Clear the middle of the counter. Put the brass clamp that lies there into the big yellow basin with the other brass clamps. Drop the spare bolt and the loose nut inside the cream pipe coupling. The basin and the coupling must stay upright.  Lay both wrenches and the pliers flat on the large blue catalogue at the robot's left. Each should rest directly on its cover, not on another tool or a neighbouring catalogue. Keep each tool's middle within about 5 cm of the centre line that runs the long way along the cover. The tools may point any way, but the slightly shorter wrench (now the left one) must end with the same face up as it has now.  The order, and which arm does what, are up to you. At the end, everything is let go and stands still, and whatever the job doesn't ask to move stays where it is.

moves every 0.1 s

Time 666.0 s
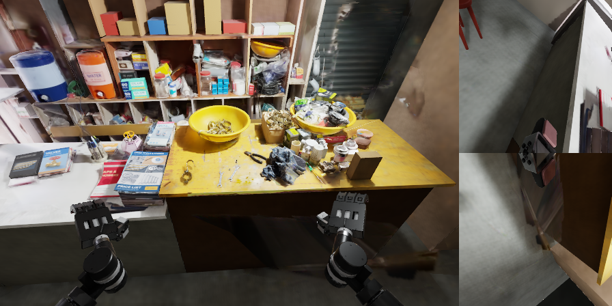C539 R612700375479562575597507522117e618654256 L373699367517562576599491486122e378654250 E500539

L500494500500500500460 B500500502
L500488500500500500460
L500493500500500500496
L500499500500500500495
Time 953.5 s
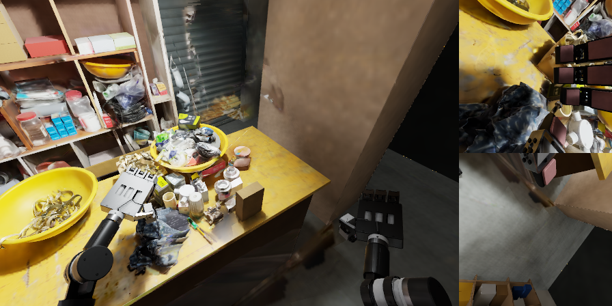C539 R616668353480562576598506521117e604657227 L425664380570558543553498416029e417652239 E500539

L502499506
L503500507
L503500506500499501500
L502500506
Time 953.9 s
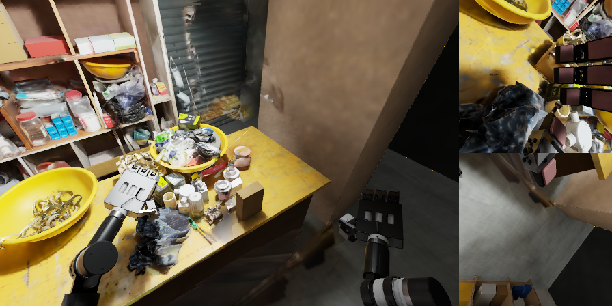C539 R616668353480562576598506521117e604657227 L426664383569559543554498416029e418652241 E500539

L503500507
L503500507
L503500506
L502500506
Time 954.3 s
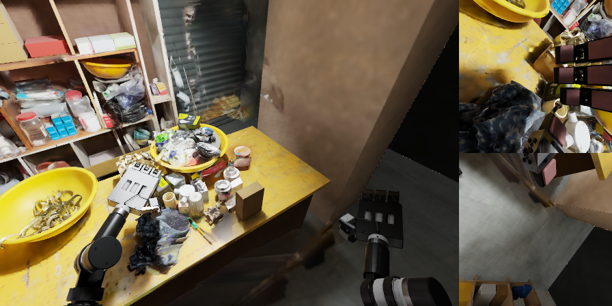C539 R616668353480562576598506521117e604657227 L427664386569559543554498416029e419651244 E500539

L502500506
L503500506
L503500507
L502500507
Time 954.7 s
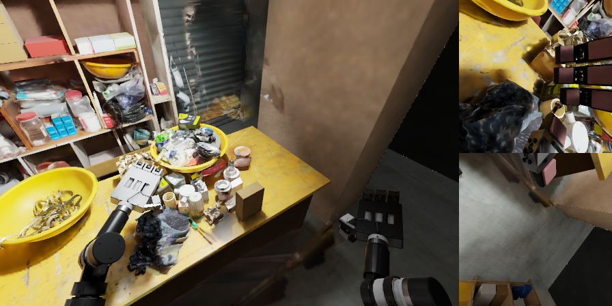C539 R616668353480562576598506521117e604657227 L428665388569559543554498416029e419650247 E500539

L502500506
L503500506
L503500507
L503500507499500501500
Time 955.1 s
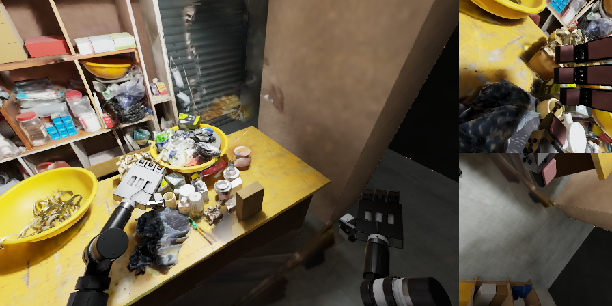C539 R616668353480562576598506521117e604657227 L429665391568559543554498416029e419650249 E500539

L503500506
L503500506
L502501507
L502501507
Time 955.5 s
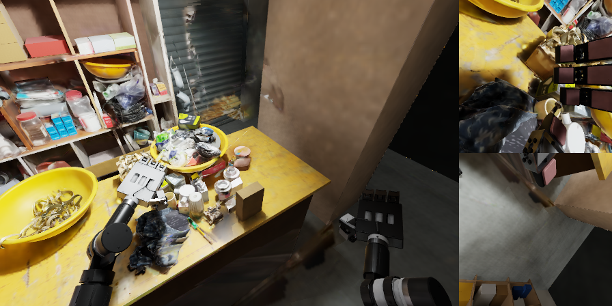C539 R616668353480562576598506521117e604657227 L430666394568560543554498416029e420649252 E500539

L502500506
L503500506
L503500506
L503500507
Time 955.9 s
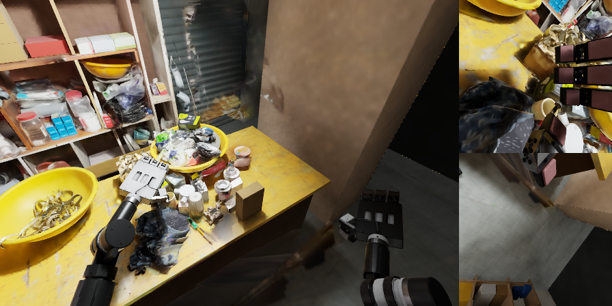C539 R616668353480562576598506521117e604657227 L431666397568560543554498416029e420648255 E500539

L503501507
L503501506
L502500506
L502500506
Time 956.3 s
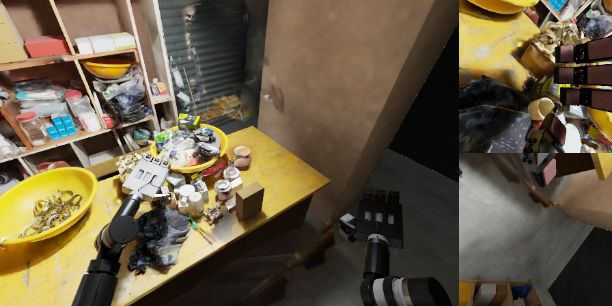C539 R616668353480562576598506521117e604657227 L432666400568560543554498416029e420647257 E500539

L502500507
L503501507500499501500
L503501506
L503500506
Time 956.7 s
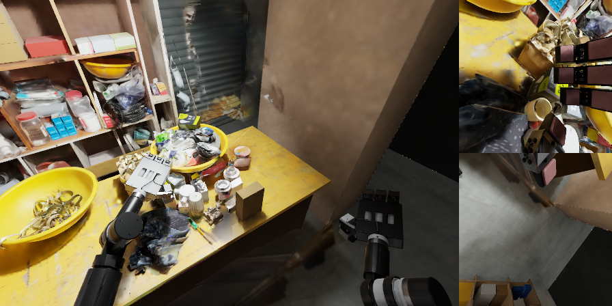C539 R616668353480562576598506521117e604657227 L433667402567560543555498417029e421646260 E500539

L501500504
L501500503
L502500504
L502500504
